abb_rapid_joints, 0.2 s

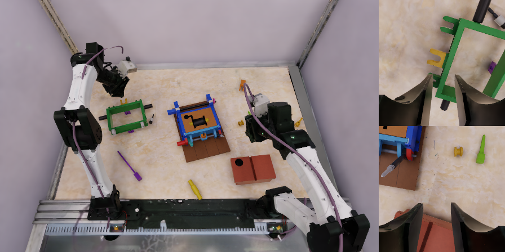R joints 12 53 49 -39 -8 -9, 258 -231 175, 67 29 -68, 41 -91 1, 36. L joints 5 121 120 -70 24 59, 467 304 158, 32 -37 -87, -83 -55 -7, 29. Camera -159 -17 945, 49 3 -87, 0 -100 -3
T_ROB_R: MoveAbsJ [11.8,53.4,48.7,-38.9,-8.3,-9.5], vmax, fine, tool0;
T_ROB_R: g_MoveTo 36.2;
T_ROB_L: MoveAbsJ [4.9,121.1,119.9,-70.4,23.7,58.9], vmax, fine, tool0;
T_ROB_L: g_MoveTo 29.0;

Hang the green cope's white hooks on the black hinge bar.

T_ROB_R: MoveAbsJ [11.7,53.3,48.6,-38.6,-8.3,-9.6], vmax, fine, tool0;
T_ROB_R: g_MoveTo 36.4;
T_ROB_L: MoveAbsJ [5.9,123.9,119.5,-74.7,28.9,69.1], vmax, fine, tool0;
T_ROB_L: g_MoveTo 29.8;
